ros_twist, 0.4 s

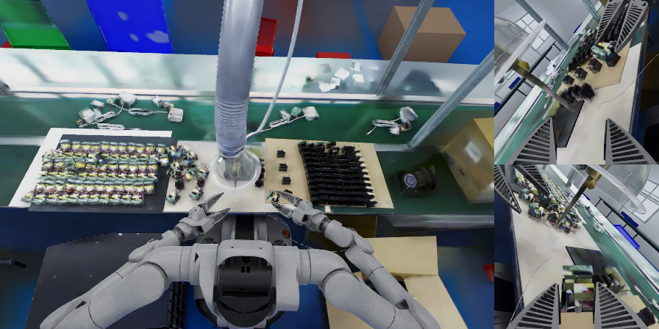R 385 -137 90, 63 68 -36, 73 -36 58, 45. L 356 92 99, 71 -63 -31, -63 -38 -68, 66. Camera -191 9 1245, 54 -1 -84, 1 -100 2

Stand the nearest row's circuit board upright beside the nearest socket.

right_twist: {linear: {x: 0.011, y: -0.037, z: -0.005}, angular: {x: 0.21, y: 0.18, z: -0.28}}
right_gripper: {position: 0.040}
left_twist: {linear: {x: 0.017, y: 0.115, z: 0.004}, angular: {x: -0.25, y: 0.16, z: 0.30}}
left_gripper: {position: 0.067}
